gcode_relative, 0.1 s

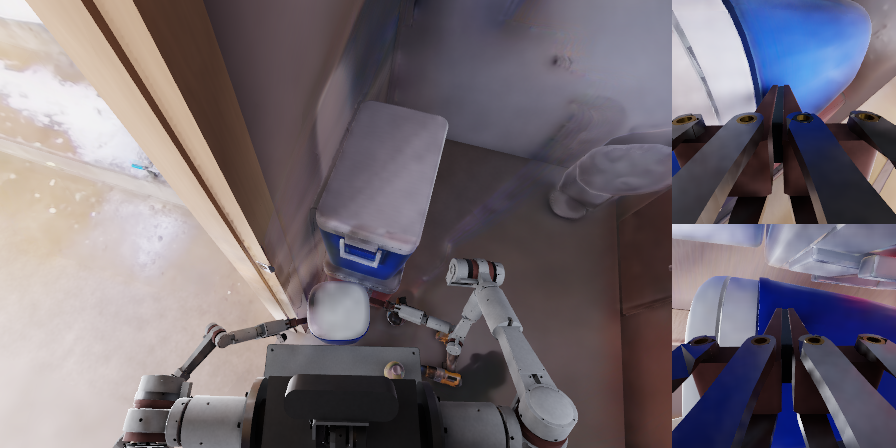R 388 -114 409, 37 91 -16, 8 -21 -97, 0. L 305 148 417, 33 -69 -65, -8 66 -75, 0. Camera 41 -2 1716, 46 3 -89, 2 -100 -2

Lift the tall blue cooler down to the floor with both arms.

T1 G91 G1 X0.1 Y0.0 Z-0.9
T2 G91 G1 X0.0 Y-0.2 Z-0.8
